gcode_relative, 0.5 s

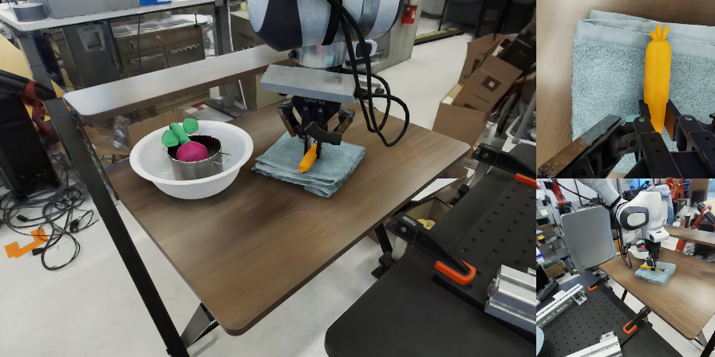R 578 65 39, 0 -1 -100, 88 47 0, 18. Camera 212 476 374, 62 -51 -59, -64 -77 -1

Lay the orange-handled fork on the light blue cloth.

G91 G1 X-0.1 Y0.1 Z-0.1 A0.0 B0.0 C0.0 S0.1
